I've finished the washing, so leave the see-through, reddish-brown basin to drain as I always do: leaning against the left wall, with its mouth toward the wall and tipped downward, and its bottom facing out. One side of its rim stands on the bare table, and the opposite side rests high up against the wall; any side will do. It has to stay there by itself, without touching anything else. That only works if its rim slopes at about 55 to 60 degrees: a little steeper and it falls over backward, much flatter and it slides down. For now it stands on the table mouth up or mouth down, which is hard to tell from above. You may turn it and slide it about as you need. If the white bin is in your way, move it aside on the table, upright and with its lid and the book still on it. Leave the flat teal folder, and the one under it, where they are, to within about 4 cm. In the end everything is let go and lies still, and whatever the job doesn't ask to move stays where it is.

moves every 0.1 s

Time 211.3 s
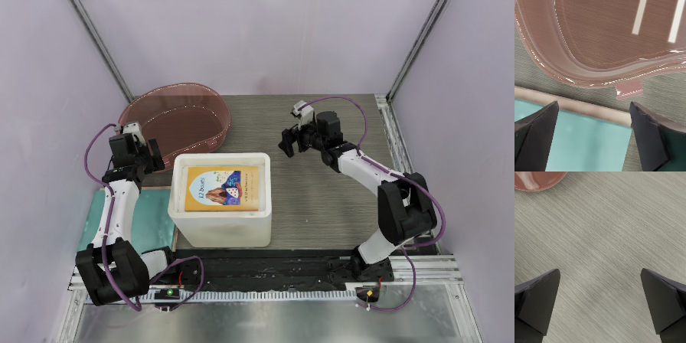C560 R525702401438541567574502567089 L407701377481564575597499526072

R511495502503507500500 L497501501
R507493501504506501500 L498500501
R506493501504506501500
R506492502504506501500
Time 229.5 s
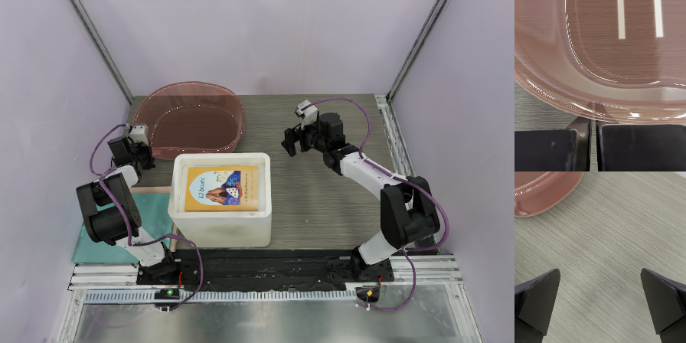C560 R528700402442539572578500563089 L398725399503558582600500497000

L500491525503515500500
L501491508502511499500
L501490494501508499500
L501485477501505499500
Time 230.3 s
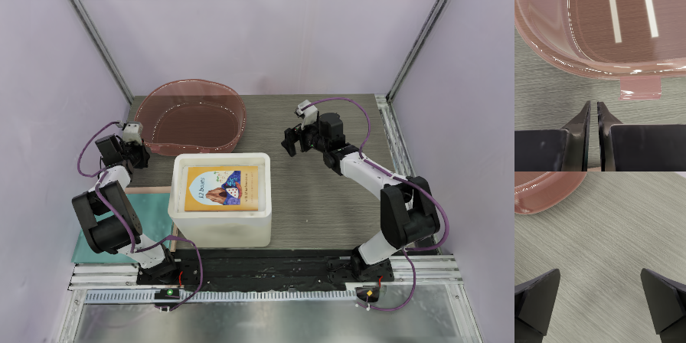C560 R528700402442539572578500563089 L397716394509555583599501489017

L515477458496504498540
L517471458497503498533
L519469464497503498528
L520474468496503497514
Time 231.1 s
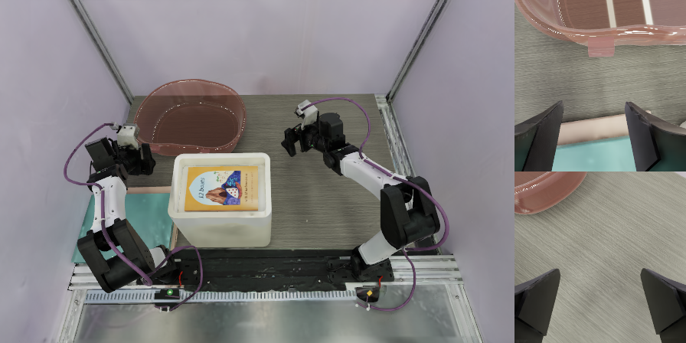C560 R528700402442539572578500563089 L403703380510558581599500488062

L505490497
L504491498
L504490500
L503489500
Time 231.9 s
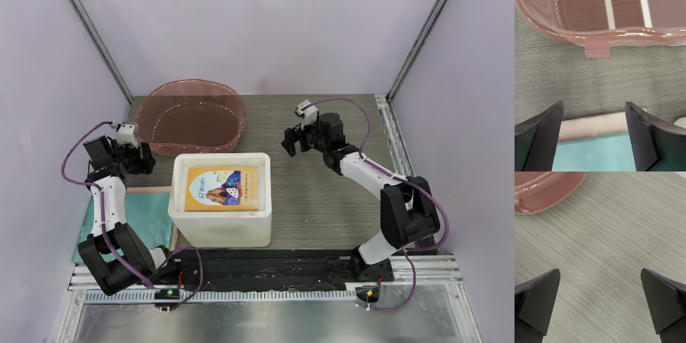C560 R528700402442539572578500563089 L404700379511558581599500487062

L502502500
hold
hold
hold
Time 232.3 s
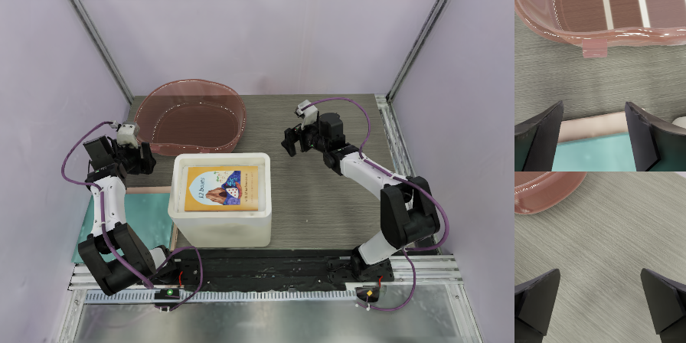C560 R528700402442539572578500563089 L404700379512558581599499486062

hold
L501505510499499500500
L502509519499498500500
L502514530500496500492
L498515535500494501492
L493510533502492502493
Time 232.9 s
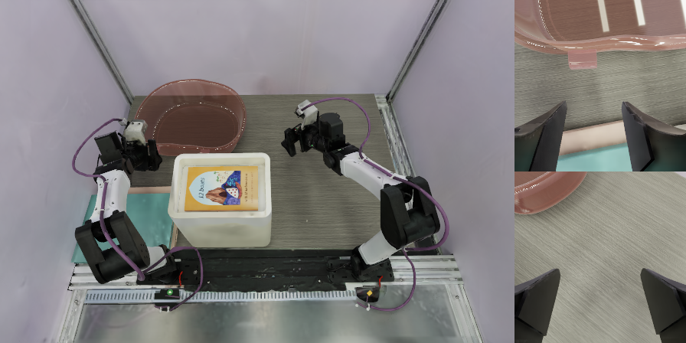C560 R528700402442539572578500563089 L408706385515561578599496485055

L490506530503492503500
L489502527504493504500
L489501524504493503500
L490501521503494503500
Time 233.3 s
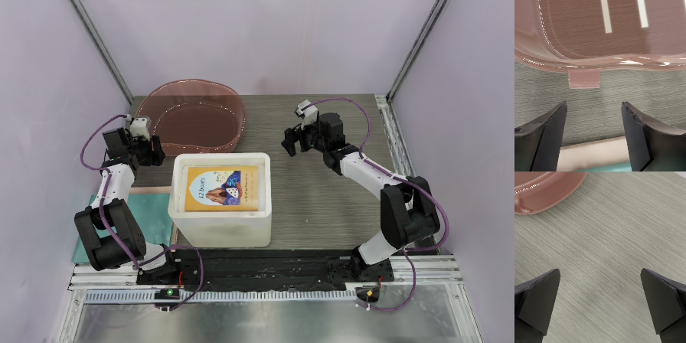C560 R528700402442539572578500563089 L408708391512560579599497487054

L491501518503495503500
L491501516503495503500
L492502515503496503500
L492502513502496502500
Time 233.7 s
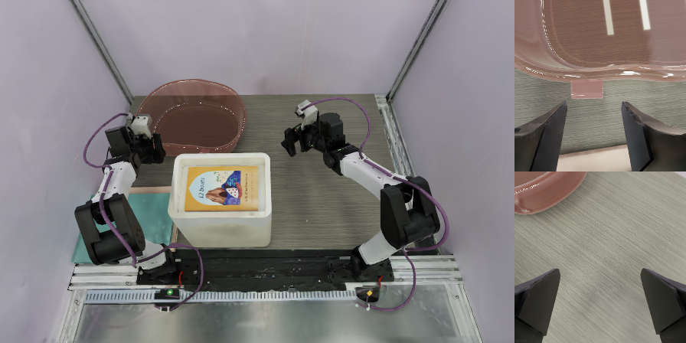C560 R528700402442539572578500563089 L408709394511560580599497489054

L492502513502496502500
L492502513502496502500
L492500512502496502500
L492499510502497502500
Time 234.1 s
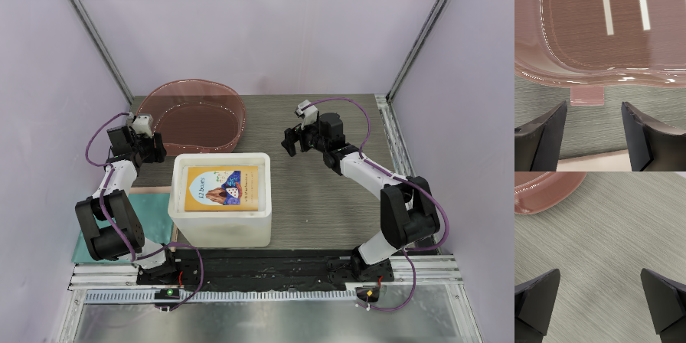C560 R528700402442539572578500563089 L408711395511560579599497489054

L492498508502497502500
L492498507502497503500
L493499507502497503500
L493499507502497502500
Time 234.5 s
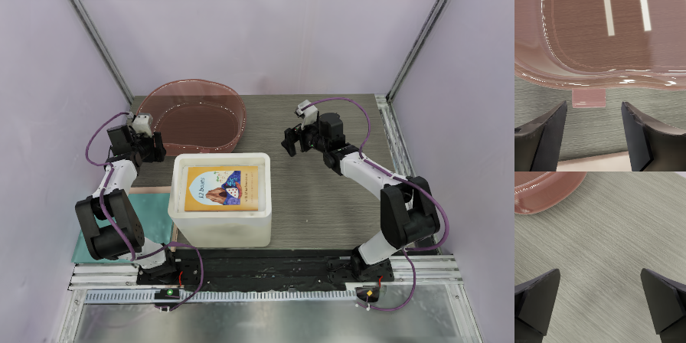C560 R528700402442539572578500563089 L407711396510559580599498490054

L493499506502497502500
L495499504
L497499502
hold
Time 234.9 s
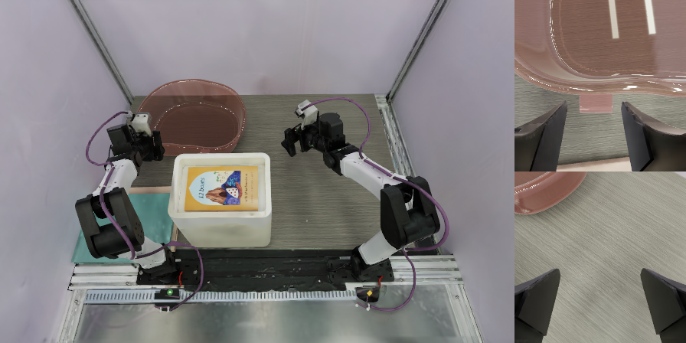C560 R528700402442539572578500563089 L406710398507558581600500492054

hold
hold
hold
L502502499499500500492
L503503500499500500492
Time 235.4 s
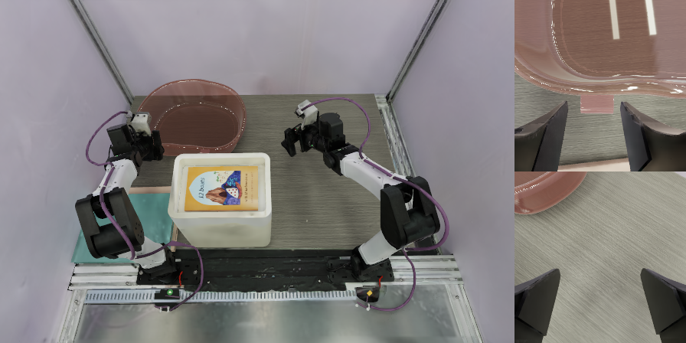C560 R528700402442539572578500563089 L406710398507558581600500492050

L502503500499500500460
L501503500499500500460
L500502499499500500463
L500502499499500499468
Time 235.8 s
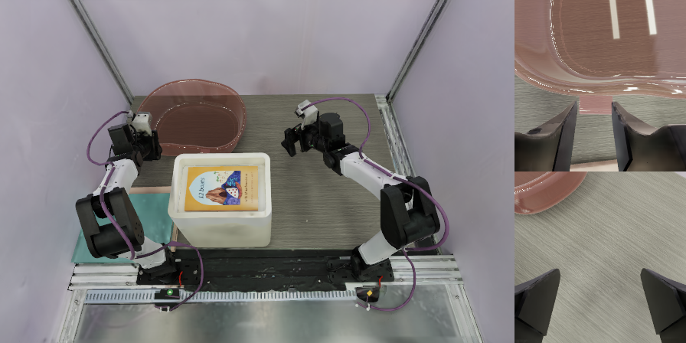C560 R528700402442539572578500563089 L406710398507558581600500492033

L500502499499500499468
L500502499499500500468
L502502500
L501502499
L500502499
L500502499
L500502499
L500502499
L500502499
L500502499
L500502499
L500502499
L500502499
L500502499
L500502499
L500499499503500499490
L500496499506500499490
L500490499511500498490
L502485499516501498490
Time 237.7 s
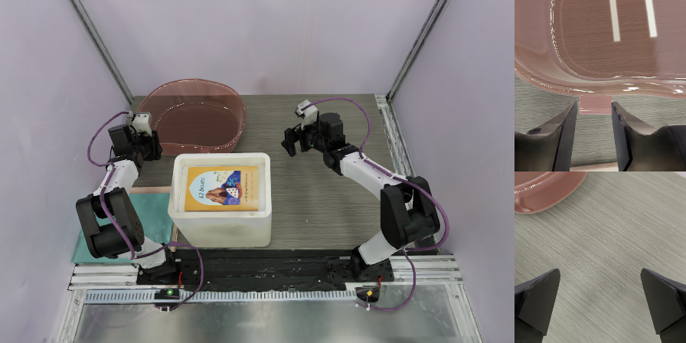C560 R528700402442539572578500563089 L406710398506557582600501492033

L501477498521501497490
L501469499525501497490
L500461501528501497490
L500451505532501497490
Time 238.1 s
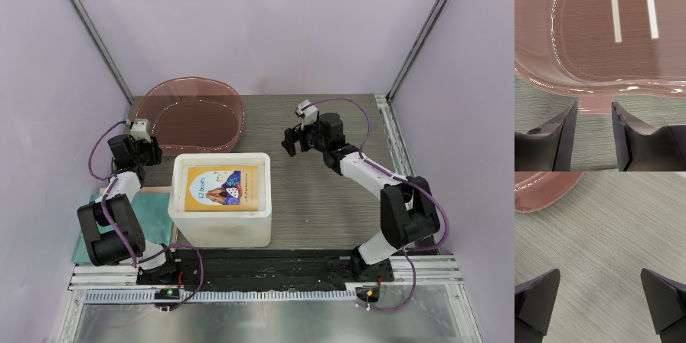C560 R528700402442539572578500563089 L406711396506547588600500493033

L500443507535501497490
L501437508537502498490
L502432508538502498490
L501425509540502499490
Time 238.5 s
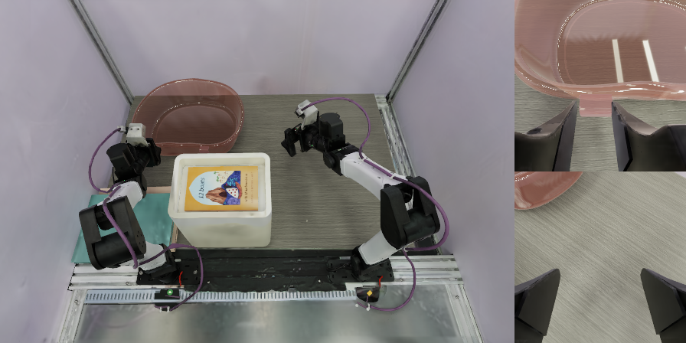C560 R528700402442539572578500563089 L406707397505528596600497495033

L501420508542502500490
L501419506542501500490
L501422504540501501490
L501426502538501501490
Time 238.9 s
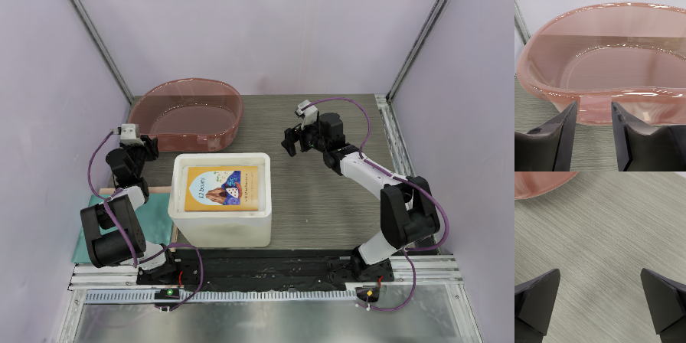C560 R528700402442539572578500563089 L405697399504506600600496496033

L500432500534501501490
L500436498531501502490
L500444495526500502490
L501451493521500502490
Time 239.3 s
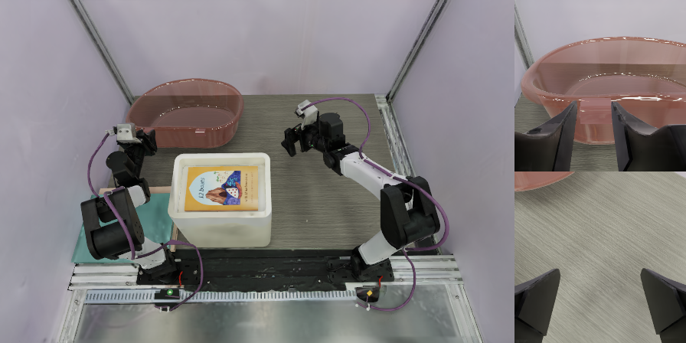C560 R528700402442539572578500563089 L405689402505489599600496495033

L501458492518500502490
L501463492515500502490
L501465492514500502490
L501467492513500502490
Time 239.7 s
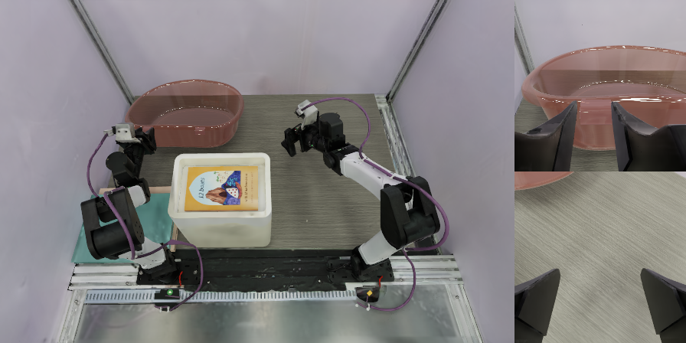C560 R528700402442539572578500563089 L405686402505485599600496495033

L501469492513500502490
L501470493512500502490
L500471494511500503490
L500475495509500503490
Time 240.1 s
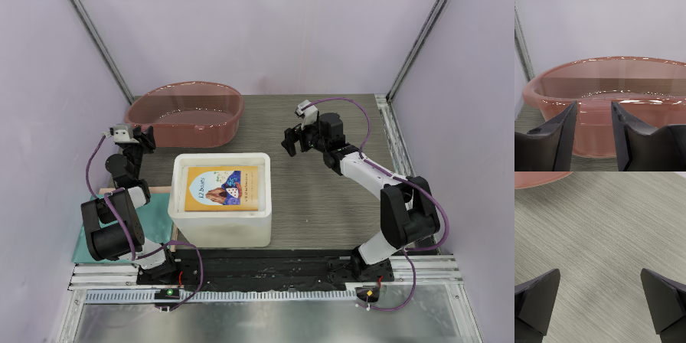C560 R528700402442539572578500563089 L406683401505480598600496494033

L500483497506500503490
L500493499503500502490
hold
L499504502
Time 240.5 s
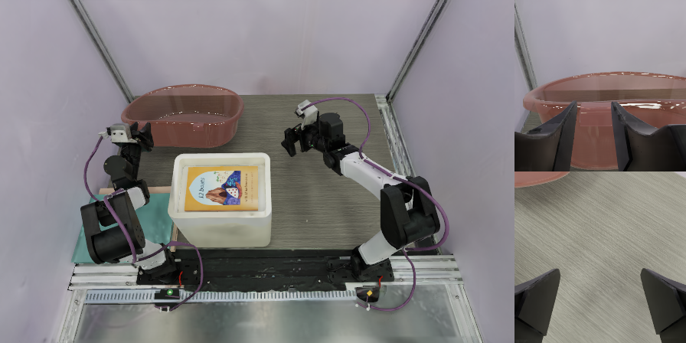C560 R528700402442539572578500563089 L406677399505473596600499494033

L499506502
L499507502
L499507502
L499506502
L499506502
L499506502
L499506502
L499511502495500500490
L499515501492500500490
L500524501488500500490
L500533501483500501490
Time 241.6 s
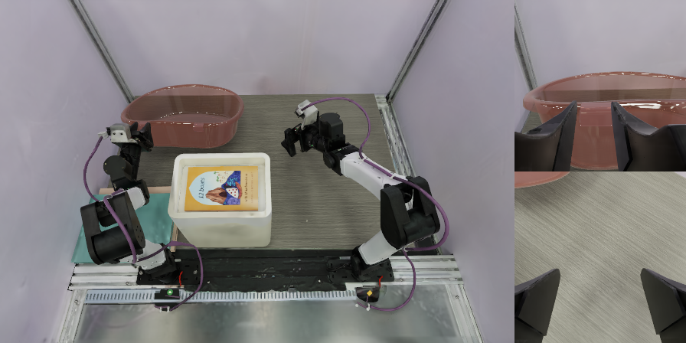C560 R528700402442539572578500563089 L406677399506474596600499494033

L500545501477500501490
L501556501473500501490
L501566500470500501490
L501572499469500500490
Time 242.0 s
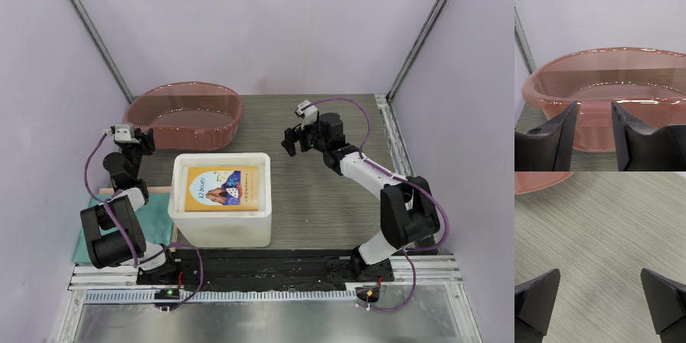C560 R528700402442539572578500563089 L406686399506489599600500494033

L502570498471500501490
L503566498473500500490
L504554498478500500490
L504550498480501500490
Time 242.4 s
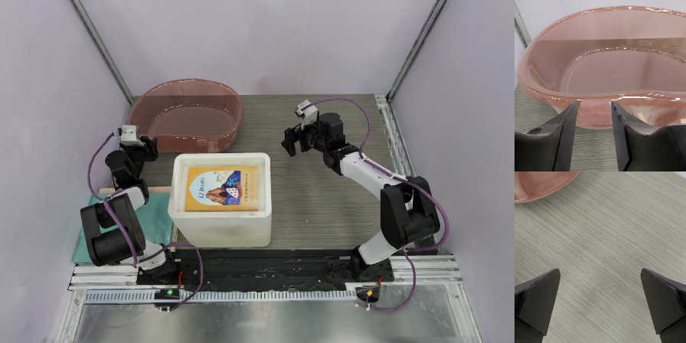C560 R528700402442539572578500563089 L405697399506505600600500494033

L504545497483500500490
L503539498485500500490
L504536498486500499490
L504533497487500499490
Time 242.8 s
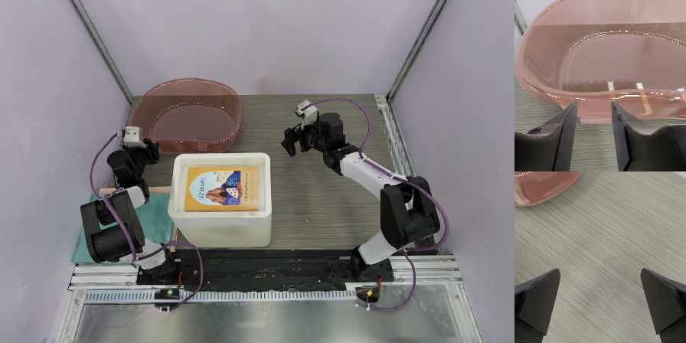C560 R528700402442539572578500563089 L405703399506511599600500494033

L504530497488500499490
L504528498489500499490
L504525498490500499514
L504523498491500499513
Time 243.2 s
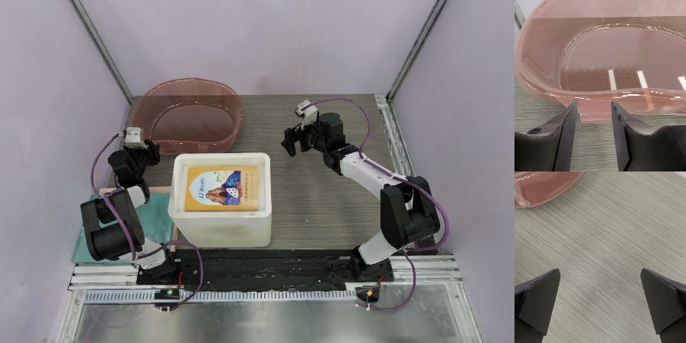C560 R528700402442539572578500563089 L405705399505514599600500495038

L504521498491500499512
L505518498493501500500
L505517498493501500500
L505515498494501500500
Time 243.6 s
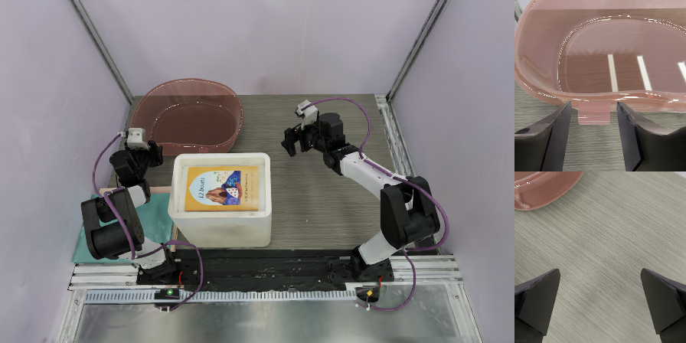C560 R528700402442539572578500563089 L406708399505518598600499495044

L503510498495501500500
L501508499
L500506499
L500507499
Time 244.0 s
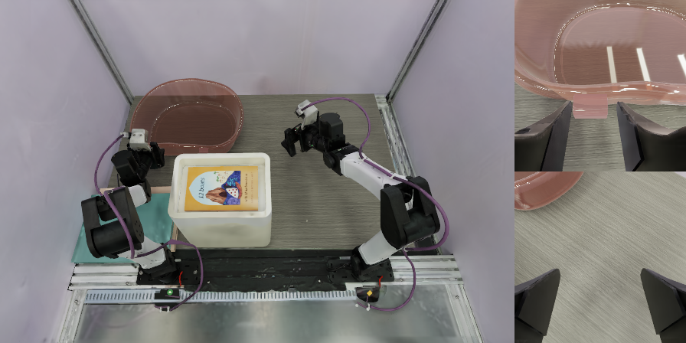C560 R528700402442539572578500563089 L406711398506522597600499494044

L501507499
L501504498
L501503498
L501502497503500500500
